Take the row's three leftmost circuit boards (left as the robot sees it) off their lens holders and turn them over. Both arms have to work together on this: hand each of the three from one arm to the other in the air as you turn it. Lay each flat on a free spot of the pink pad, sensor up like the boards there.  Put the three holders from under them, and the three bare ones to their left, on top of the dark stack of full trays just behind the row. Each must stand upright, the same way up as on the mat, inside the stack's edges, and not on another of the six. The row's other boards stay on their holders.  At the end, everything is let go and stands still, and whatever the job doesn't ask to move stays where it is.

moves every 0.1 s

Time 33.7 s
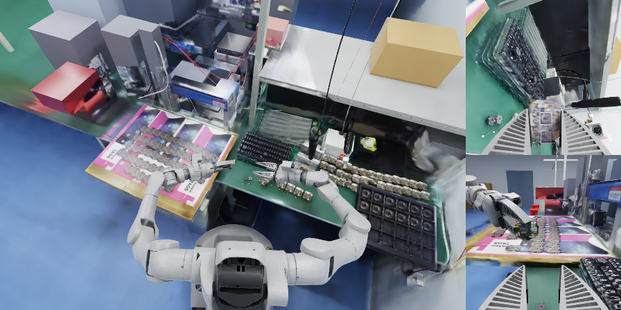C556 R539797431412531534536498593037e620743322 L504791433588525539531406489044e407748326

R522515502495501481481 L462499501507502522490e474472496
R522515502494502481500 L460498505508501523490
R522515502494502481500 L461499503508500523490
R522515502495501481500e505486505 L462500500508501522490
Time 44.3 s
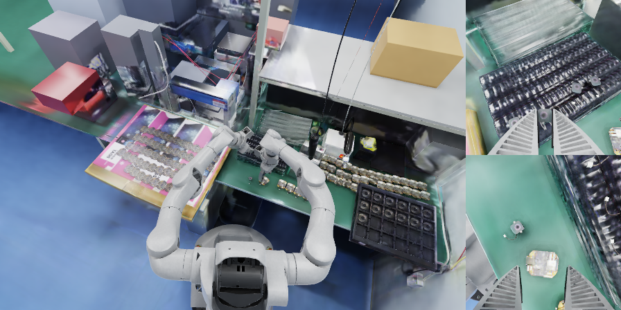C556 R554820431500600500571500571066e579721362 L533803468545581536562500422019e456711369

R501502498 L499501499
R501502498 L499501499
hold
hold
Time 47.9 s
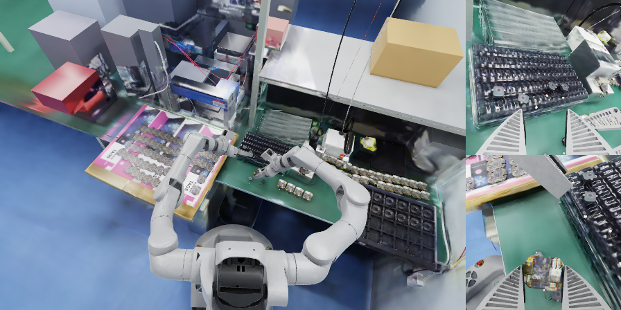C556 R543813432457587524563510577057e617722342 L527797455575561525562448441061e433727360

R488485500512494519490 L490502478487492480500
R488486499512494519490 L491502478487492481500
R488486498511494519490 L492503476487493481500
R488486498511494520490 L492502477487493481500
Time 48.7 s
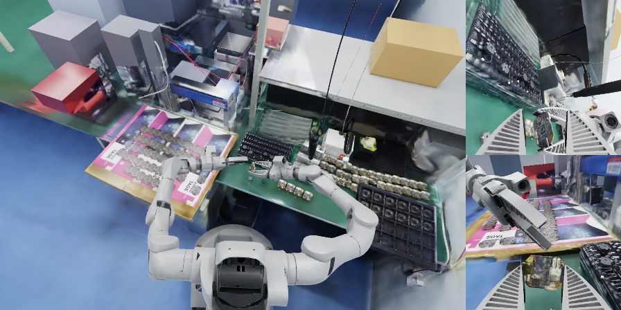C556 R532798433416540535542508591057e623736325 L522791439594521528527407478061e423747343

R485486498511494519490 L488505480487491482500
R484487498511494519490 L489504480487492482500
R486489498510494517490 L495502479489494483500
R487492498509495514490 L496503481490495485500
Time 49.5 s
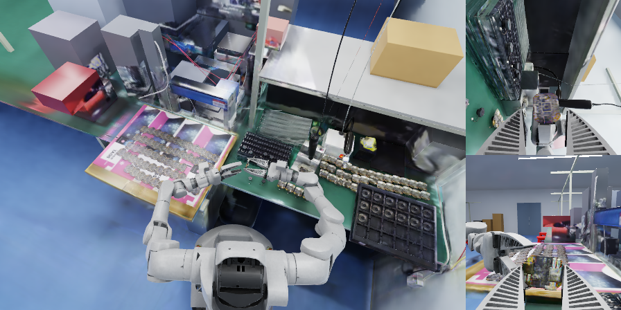C556 R525790433405504530530500595057e601754331 L517791429592498538497400502061e420758328

L499501501
L499499502
L499499502
L499500502
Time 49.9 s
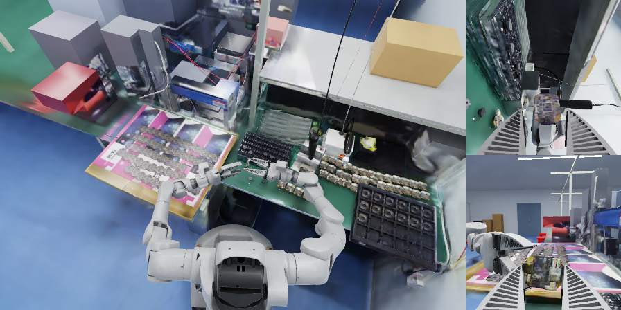C556 R525790433405504530530500595057e601754331 L517791429592498539497400502061e420758327

hold
hold
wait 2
L508500503
L517500506
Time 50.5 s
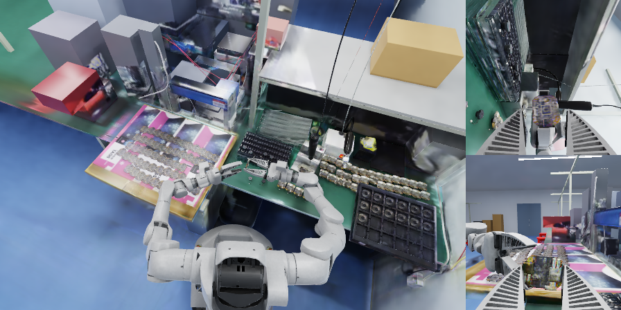C556 R525790433405504530530500595057e601754331 L519790430592497539496400502061e421758328

L522501507
L522501507e509496514
L518501506e506495513
L510500508
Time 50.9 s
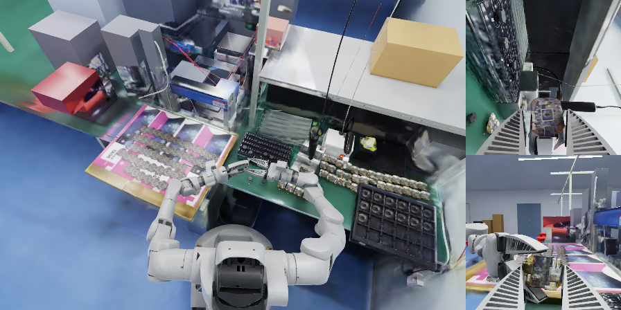C556 R525790433405504530530500595057e601754331 L527790432592497539496400502061e424758331

L505500505
L503501501
L500502500
L500502499
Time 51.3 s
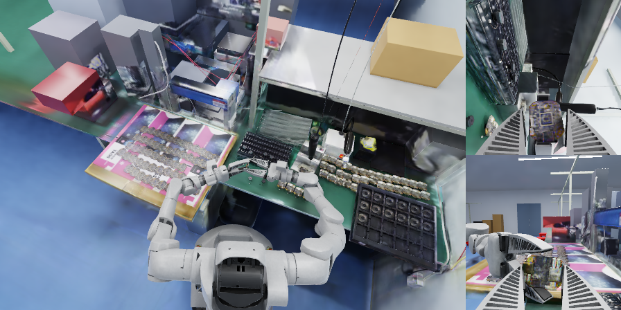C556 R525790433405504530530500595057e601754331 L527790433592497539496400502061e424757332

L501502499500501500472
L501502499500501500472
L499502500500500500487
L499503499500500500489
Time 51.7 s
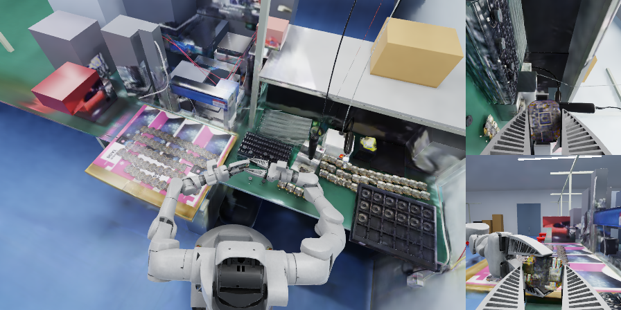C556 R525790433405504530530500595057e601754331 L528790433592496539495400501045e425757333

L499503499500500500489
L499502500500500501489
L500502500
L500502500
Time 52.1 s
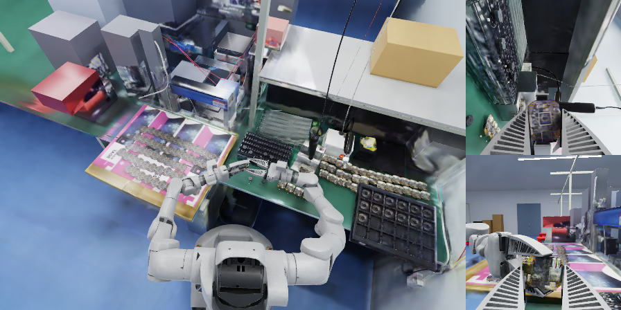C556 R525790433405504530530500595057e600754331 L528790433592496539496400501045e424757333

L500502500
L500502500
L500502500
L500502500
L500502500
L500502500
L500502500
L500502500
L500502500
L500502500
L500502500
L500502500
L500502500
R500500500500500500514 L500502500
R500500500500500500510 L500502500
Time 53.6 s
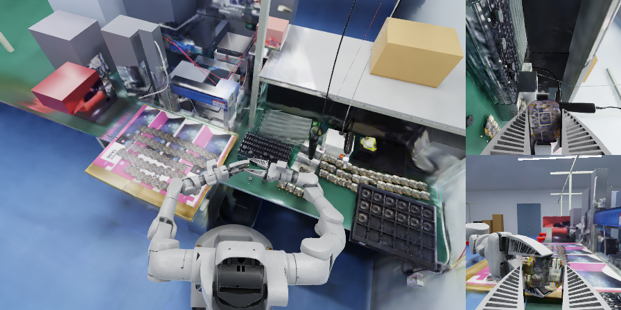C556 R525790433405504530530500595062e601754331 L528790433592497539496400501045e424757333

R500500500500500500507
L500498500
L500498500
hold
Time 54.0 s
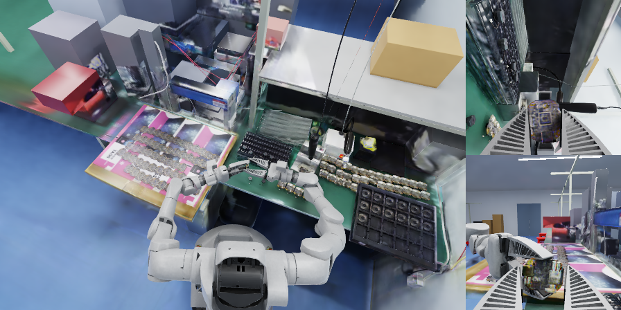C556 R525790433405504530530500595065e601754331 L527791433592497539497400501045e424757332

R506500498 L492499496
R512500497 L484500493
R520503495498501497500 L472498493502501506490
R526509494496503494500 L466496495505501513490
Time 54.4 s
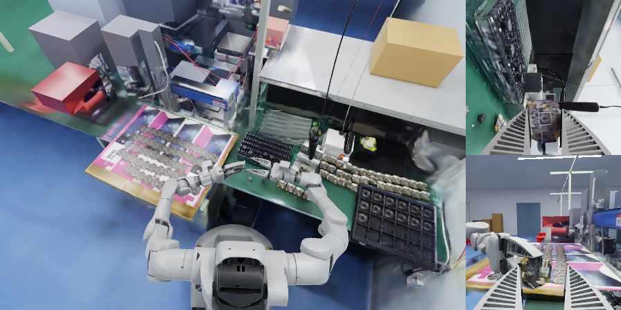C556 R530789432405506531531500595065e606752329 L519792432592503539503400500045e419756330

R523516494493506489500 L462495499507501519490
R518521495490507486500 L464497499507502521490e469481490
R516518496490507485465 L464496500508502522490e470477494
R516517498491508485465 L461497503508501523490
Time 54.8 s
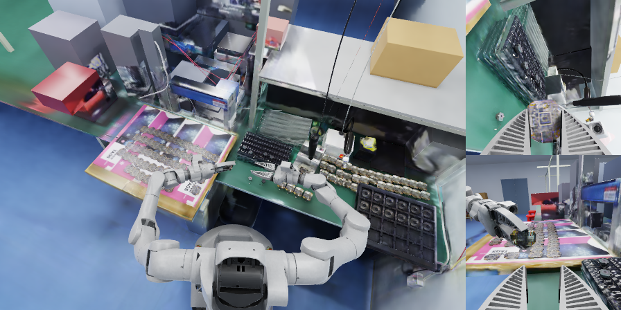C556 R536796431412526538541505591037e621742321 L504792433588526539532406490045e408749326

R515517498491508485481 L461495504508501522490
R515518497490507485500 L464496501508502521490
R515518497490507485500 L464497499508502522490
R514518498490508485500 L462500497508502523490e476470492
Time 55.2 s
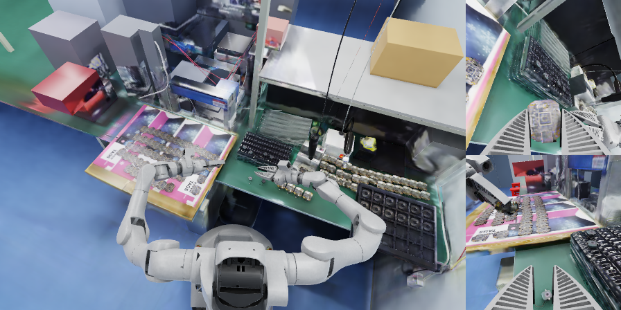C556 R541803431423549542552508585028e629733318 L489792434578546542558421479045e400742323

R514518498491508485500 L460506491507502523490e475469487
R514517497491508485500 L456508490508501523490
R513517497490508485500 L456514483508501522490
R512517497490507485500e494500514 L456520477507502522490
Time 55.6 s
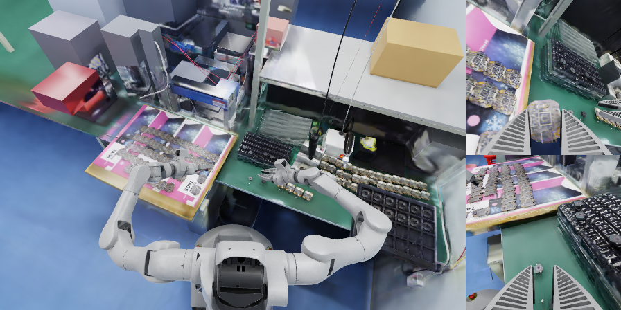C556 R547810431441568543563507577028e630728320 L471796431561563548579446471045e392732315

R511516498490507485500e490503518 L455527471506502523490e481475467
R510522493489507486500 L454529469506502523490e483475464
R509519494490507486500 L454530466506502523490
R508512500492506487500 L457532464506502522490
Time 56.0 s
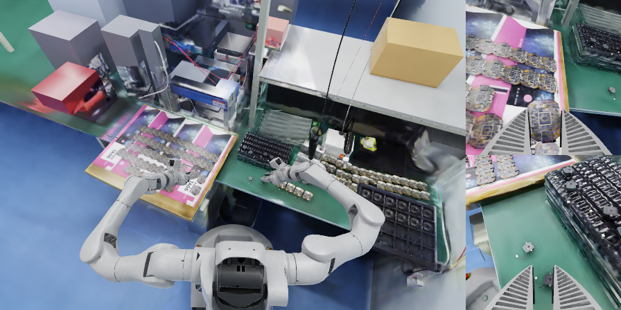C556 R552817429460584537572504569028e625729328 L451804422540573556591477466045e385724302

R507510500494505489500 L465532465504502519490
R506508501495505491500 L472530467502501516490e498501470
R504506501496503494500 L481521476502501511490e500507477
R503504501497502496500 L490517480501501507490
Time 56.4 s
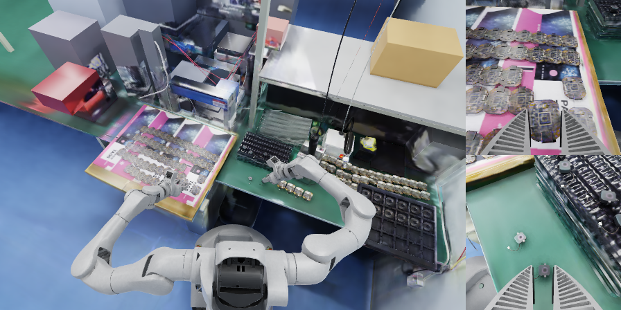C556 R554820429471590533576501565028e620730335 L438813414525576560593498464045e384722292

R502502500499501498500 L498509488
L502502495
L502498500
L502498501
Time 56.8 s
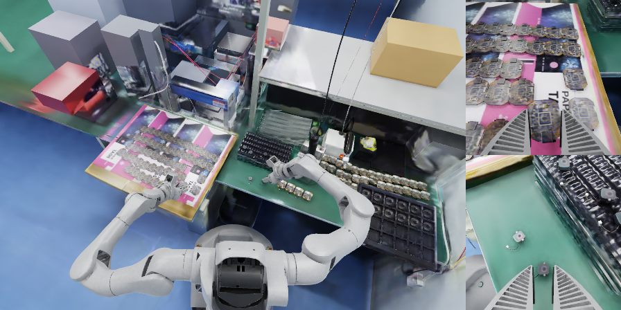C556 R555821429473591532576500564028e619730336 L437815412524577560593500464045e384722290

L502498501
L502498501
L502498500
L502499500
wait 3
R498508501 L500505500
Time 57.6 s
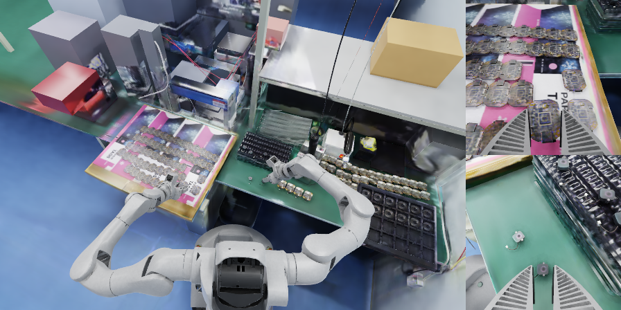C556 R554821429473591532577500564028e619730336 L438815412524576560593500464045e384723290

R497516502499499499500 L500511500
R497522503 L500513500
R495523501499498500500 L498514501
R496520501 L497512501
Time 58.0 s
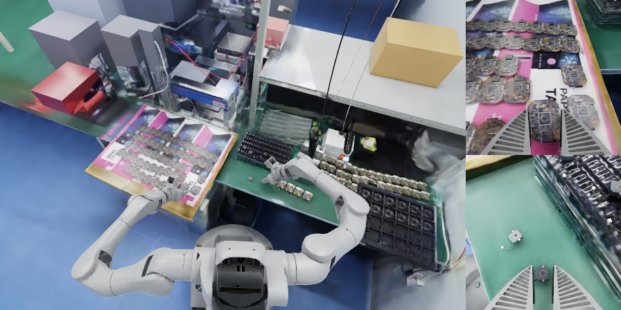C556 R553827431473591531576500565028e616732338 L439819412524576560593500463045e384724291

R497517500 L497510501
R499510499 L497506500
R500506498 L498502500
R500504498 L497501500
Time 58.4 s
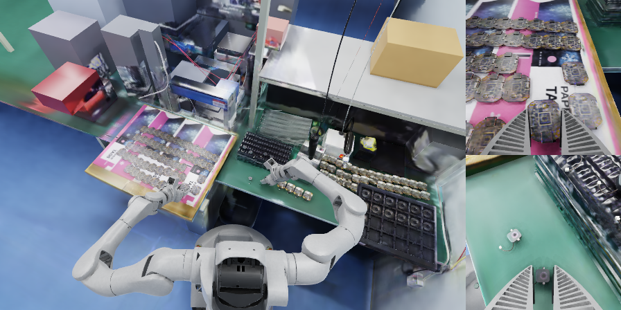C556 R553830431472591531575500566028e615733338 L439821412524576560593500463045e385725291

R500504498 L497501500
R500503498500500500481 L497501500499500499514
R501503498500500500481 L497501500499499499510
R501502499500500499491 L498501501500499500507e501505498
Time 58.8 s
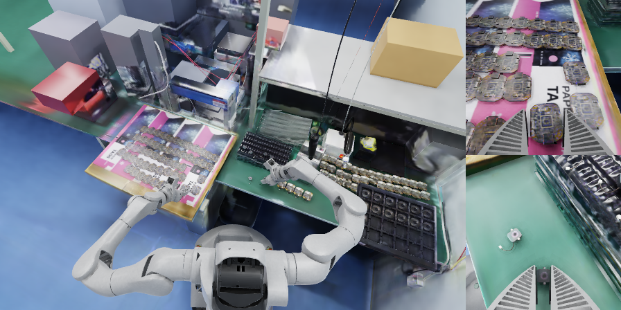C556 R553830431472591531575500566019e615733338 L438821412524576560593499464053e385725291

R501502499500500499491 L500500500
R500500500500500500491 L500500500
L500500500
hold
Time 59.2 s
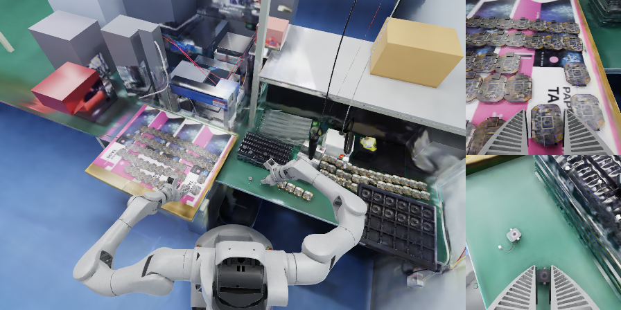C556 R553830431472591532575500566019e615733338 L438821412524576560593499464053e385725291

hold
hold
R500495500 L498493496
R500490500 L497484494
R502480501 L520485496500499500476
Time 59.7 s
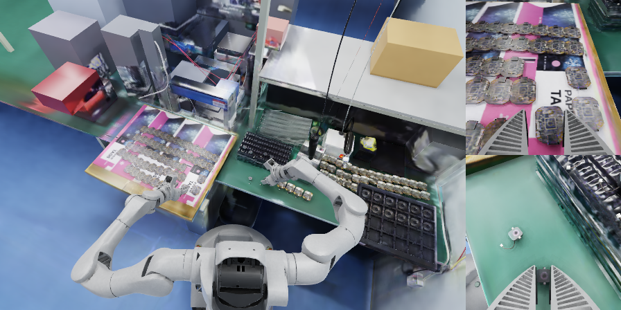C556 R553829430473591531575501566019e616733338 L437817412523576561594500465047e385725291

R503472505501502500490 L540490499499498500476
R510466514501506500490 L556491510500498499490
R517466519501510500490 L560492521502497500500
R522465525501512500490 L564491525503497499500e529551540
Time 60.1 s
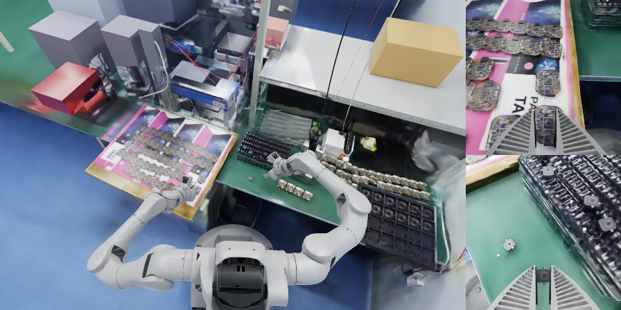C556 R557817435475591534581501558019e616729340 L457819412519578560595500469029e391737300

R524467524500513500490 L567489527503497498500e537551540
R523466525501513500490 L569492524502497498500
R522467525501512500490 L566495523502496498500
R521474525500511500490 L566497522502496498500
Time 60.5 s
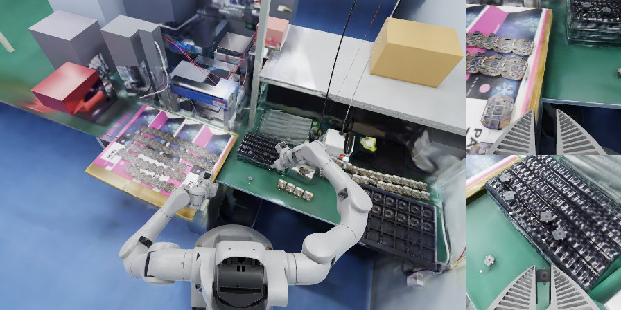C556 R567806443482591537590501543019e615725343 L482819419517577562596500473029e409755314

R520481527500510500490 L566498521501497499500
R516489524501508500490e494487511 L566497522501496499500
R512494522501506500490e495488509 L573502514499497497500
R509494520502504500490 L576505510498498496500e576516513
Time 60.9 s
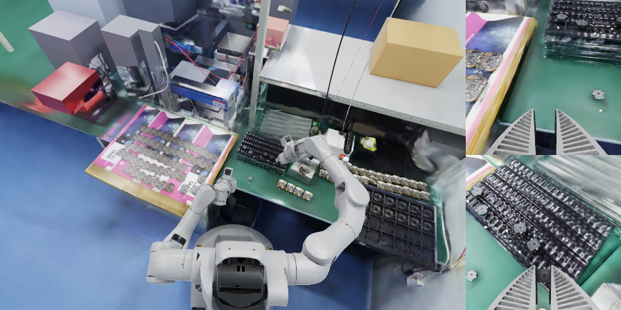C556 R573804451486591539594500534019e612722347 L506820426513576563598501479029e438769320

R505495516502503500490 L571503513499498498500
R503499507 L561501513500497498500
R502499504 L550499513501497498500
R501498502e503492501 L534499510e537496506
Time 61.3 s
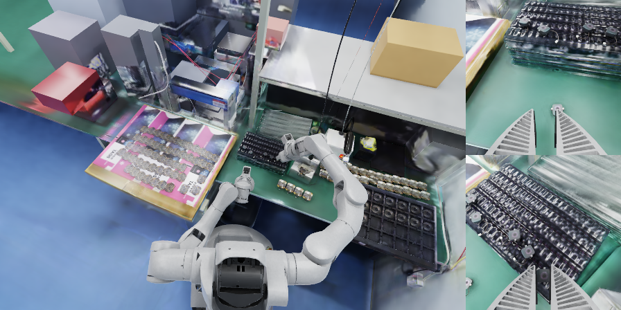C556 R574805453487591539595500532019e611722348 L527821430512576564598500482029e456768326

R501498502e503490501 L525498508500498499500e532497501
R501492506 L517500500
R499493505 L509500499
R500498501
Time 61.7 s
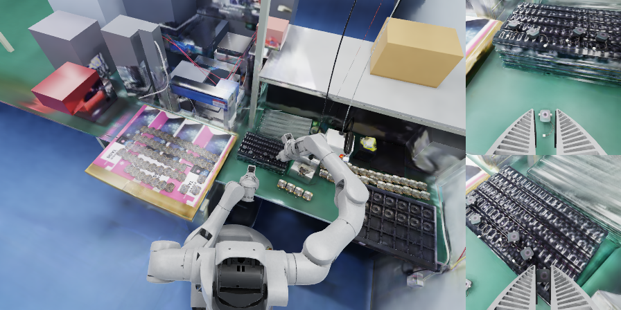C556 R574803454487591540595500532019e612720348 L532821431512576563599499483029e463768326

hold
hold
hold
hold
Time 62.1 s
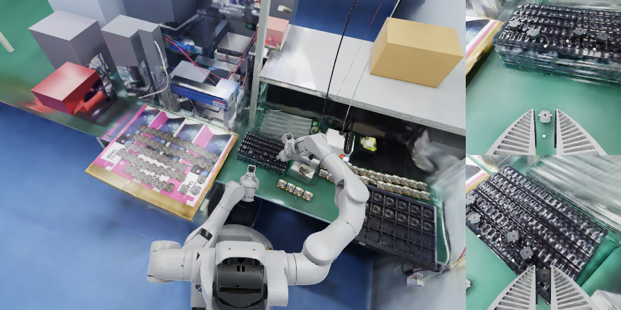C556 R574803454487591540595500532019e612720348 L532821431512576564599499483029e463768326

hold
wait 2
R499504499 L500507503
R499509499499499501490 L501514506
R499513499 L501518508
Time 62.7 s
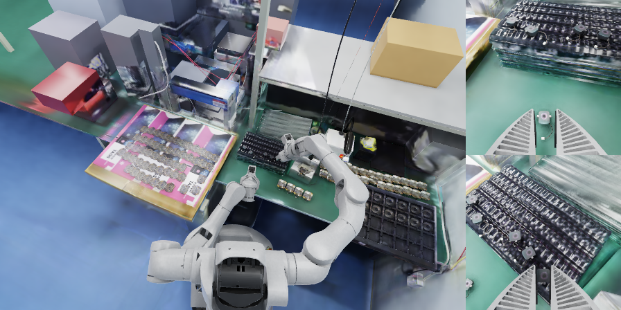C556 R574805454485591540594501533019e612720348 L533825433512576564599499483029e463767327

R502515500 L500518508
R501513499 L500515507e504500499
R501512498 L499512505e505501497
R501508499 L503508499
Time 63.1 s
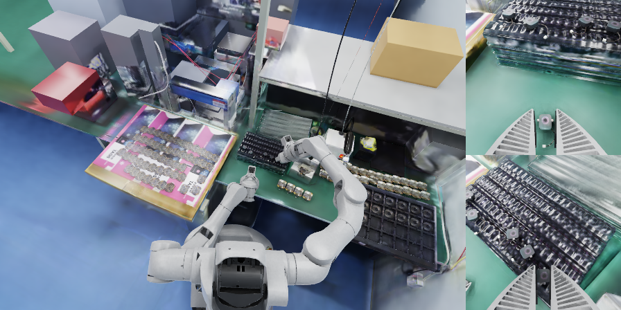C556 R574808454485591540594501533019e611721348 L533830435511576564599499483029e463767327

R501505499 L501504499
R502503499
R502503499
R502503499500500499514 L500500500500501500481
